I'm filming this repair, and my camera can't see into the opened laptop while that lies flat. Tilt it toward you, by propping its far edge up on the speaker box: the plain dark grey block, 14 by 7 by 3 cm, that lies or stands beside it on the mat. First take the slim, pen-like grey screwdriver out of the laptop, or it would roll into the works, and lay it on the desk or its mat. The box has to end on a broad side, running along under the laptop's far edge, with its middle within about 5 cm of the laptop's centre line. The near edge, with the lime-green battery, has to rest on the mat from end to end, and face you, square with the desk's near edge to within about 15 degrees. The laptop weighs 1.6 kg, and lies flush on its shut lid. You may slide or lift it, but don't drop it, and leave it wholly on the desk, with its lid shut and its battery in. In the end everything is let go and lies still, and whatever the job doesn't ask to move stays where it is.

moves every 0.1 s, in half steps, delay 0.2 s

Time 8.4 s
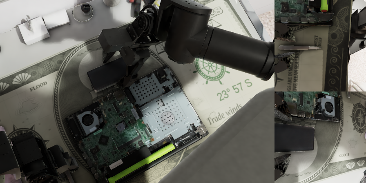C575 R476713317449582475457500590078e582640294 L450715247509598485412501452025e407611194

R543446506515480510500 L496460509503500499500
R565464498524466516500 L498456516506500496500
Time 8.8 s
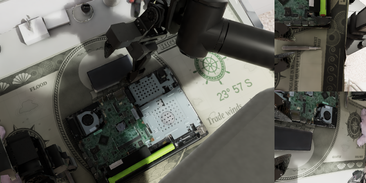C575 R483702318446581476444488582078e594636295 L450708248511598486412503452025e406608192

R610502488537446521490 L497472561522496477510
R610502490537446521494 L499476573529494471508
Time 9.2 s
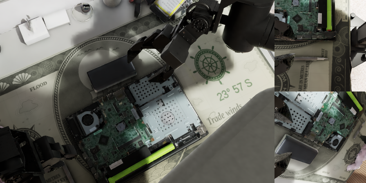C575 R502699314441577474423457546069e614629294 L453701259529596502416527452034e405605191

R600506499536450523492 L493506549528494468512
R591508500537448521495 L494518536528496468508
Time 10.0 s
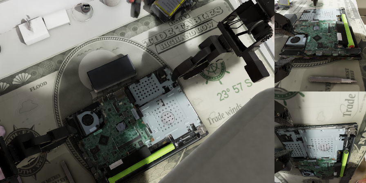C575 R527706312439572467436431467056e619625295 L453704272561572533437570466054e406607189

hold
hold
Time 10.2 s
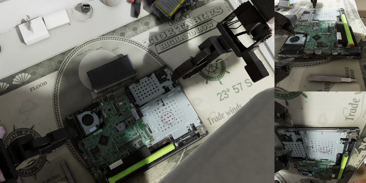C575 R526706312439572466437430466055e618625295 L453705272562571534437570466055e406608189

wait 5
R496512499 L506518507499498502500
R493522497 L514534514
R490528494 L522534511
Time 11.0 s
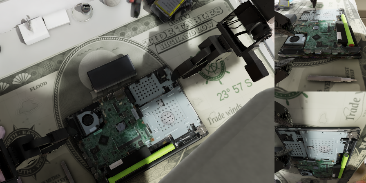C575 R526707312439572467437430466055e618625295 L453706273560572534437569465055e406609189

R491528490 L516528509
R489520489 L512516507
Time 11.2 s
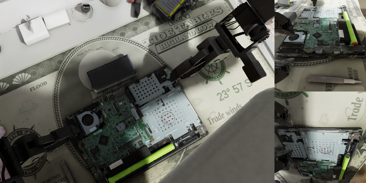C575 R525709312439572467437430465055e617626295 L455710274561572534437569465055e407611191

R487512489 L515508506
R487502490 L515500506
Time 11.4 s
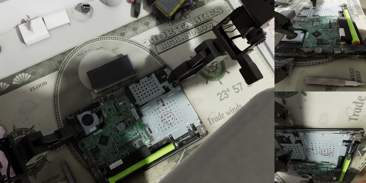C575 R524711311439572467437430466055e616627294 L456712275561572534437569465055e407612192

R487494490 L517494505
R484486487 L521488506
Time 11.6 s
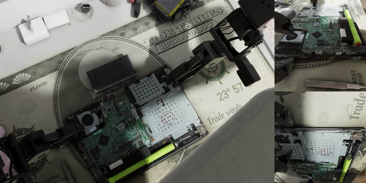C575 R523711311439572467437431466055e616628294 L457712276560572534437569465055e408613192

R478480485 L525482508
R479470483503498508500 L526472506506502500500
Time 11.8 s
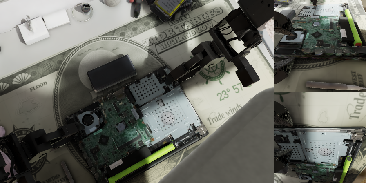C575 R523711311440573468435432465056e616628294 L457712276559573534436568464056e408613192

R481458484510498513500 L525460503514502501500
R484448481515498517500 L526450500520502504500
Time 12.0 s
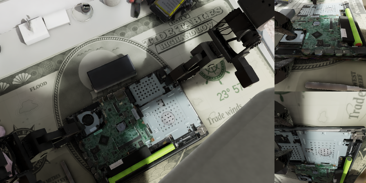C575 R523711310441574469435433464057e617627293 L457711276557575534434567464057e407612191

R485444477517498517500 L527446498524502505500
R486450475515498517500 L527448496523504503500
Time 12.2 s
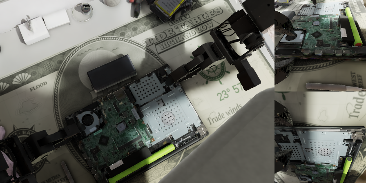C575 R523707310438574474437434459057e622626291 L458708275554574539432566468057e407609187

R486456475513498516500 L527454496519504501500
R485468479504498512500 L526466500510502497500
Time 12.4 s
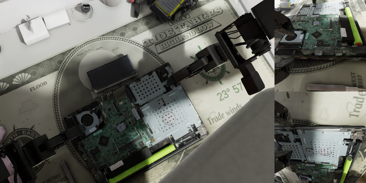C575 R523704309436574479440434455057e627623289 L458705274552573544429566474057e406605183

R484478481497496507500 L525478503504502495500
R483484484495498507500 L523482507502502494500
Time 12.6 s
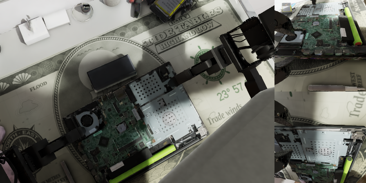C575 R523702309434573482441435452057e630622287 L458703274551573546428565476057e406603181

R482484486497498507500 L523484507504502495500
R482484486497498507500 L522484509505502493500
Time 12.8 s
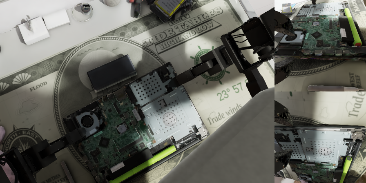C575 R524702308434573481441435452057e630622287 L459703273551573546428565476057e406603181

R482484486498498506500 L522482509505502493500
R482484486498498506500 L520482508503502493500
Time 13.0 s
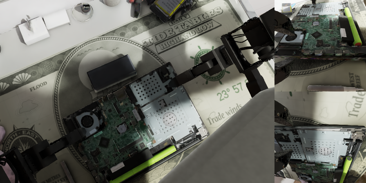C575 R524702308434573481442435452057e630622287 L459703273550573546428565476057e406603181

R482484486495498507500 L520482508502502494500
R482484486495498507500 L522482509502502494500
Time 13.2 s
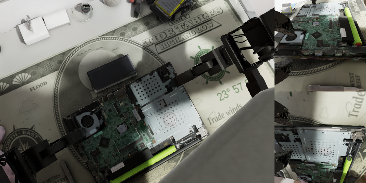C575 R524702308434573481441435452057e630621287 L459703273551573546428565476057e406603181

R482484486497500507500 L520484508504502495500
R482484486497500507500 L520484508505502493500
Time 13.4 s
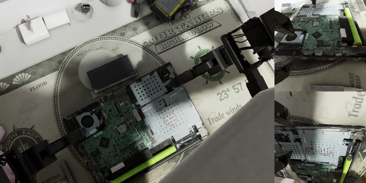C575 R524702308434573481442435452057e630621287 L459703273550573546428565475057e406603181

R482484486496498505500 L522482509503502493500
R482484486496498505500 L520482508503502493500
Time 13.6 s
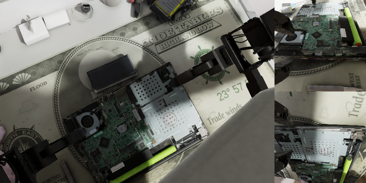C575 R524702308434573482442435452057e630621287 L459703273550573546428565476057e406602181

R481484488497498507500 L520484508502502494500
R479484487497498507500 L520484508504502495500
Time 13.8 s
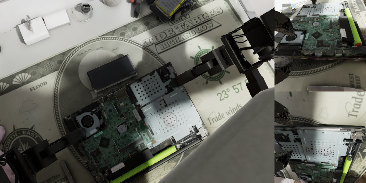C575 R524702308434573481441435452057e630621287 L459703273551573546428565476058e406602181

R482484486497498507500 L520484508504502495500
R482484486495500507500 L520484508504502495500
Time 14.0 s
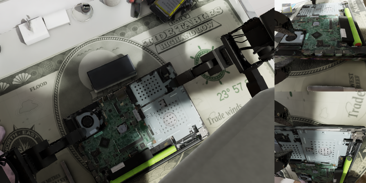C575 R524702308434573481442435452057e630621287 L459703273551573546428565475058e406602181

R479486498495500507500 L513486520502504494500
R477488508497500507500 L505488530504504495500
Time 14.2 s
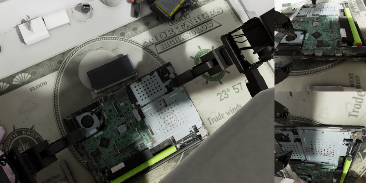C575 R524702308434573481442435452057e630622287 L459703273550573546428565476058e406603181

R470486520499502508500 L497484546505504493500
R466482525500504506500 L494482553506504496500
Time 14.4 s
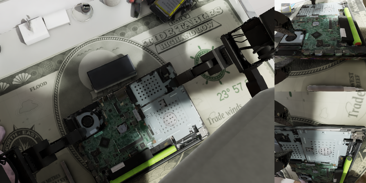C575 R523702310434573481442434452057e629622288 L459703274551573545428565476058e406604182

R465482529498504506500 L488482562506504496500
R464480531497502507500 L487482564505504498500
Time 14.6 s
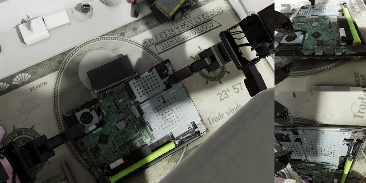C575 R522703313434573483441435453057e627623289 L457703278553572545428566477057e406606185

R465480529497502507500 L487482564505504498500
R465480529499502508500 L488480562505504498500
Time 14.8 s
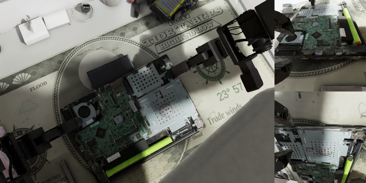C575 R520702317433573483440435454057e625624290 L455703283553572544428566478057e406608188

R467482523500502506500 L492480553506504496500
R469482518500502506500 L495480550506504496500
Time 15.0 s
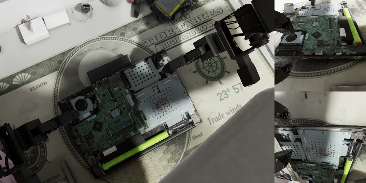C575 R519702320433572484440434454057e623624291 L453703287553573543427566479057e406610192

R475488507496500505500 L501486535504502495500
R485498500493500501500 L505486526502500494500
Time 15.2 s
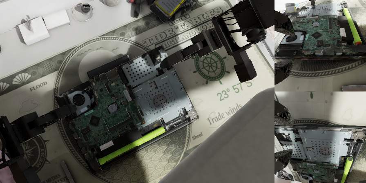C575 R517701323432572485440434455057e621625293 L451703290554573543427566480057e407611195

R502512505 L502494512498500495500
R504512506496500499500 L497498507
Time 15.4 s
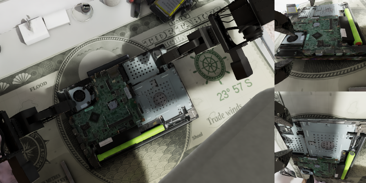C575 R515700323431570483441432456056e619625293 L451703292555572543428567481057e407612197

R509512506 L491502505499500497500
R512514507497500497500 L489506500
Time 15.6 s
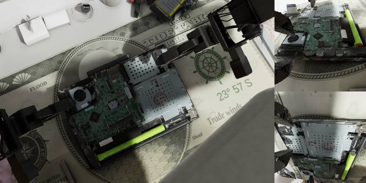C575 R515701323431570482441431457055e618626294 L451703293556571542429568480056e407612198

R523516511 L480506492
R536516517 L474506485
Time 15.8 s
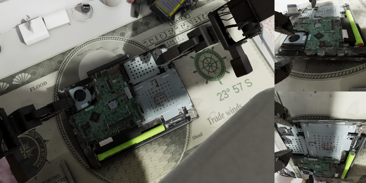C575 R515701323431569481442430458055e618625295 L450703293556571542429568480056e407613198

R533518515 L478502489
R522518509502502494500 L491500496
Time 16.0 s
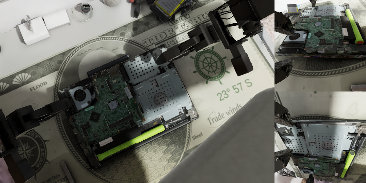C575 R516701324430569480442430458054e618625295 L448704292557571542430568480056e407612198

R517516507
R517516507502500494500
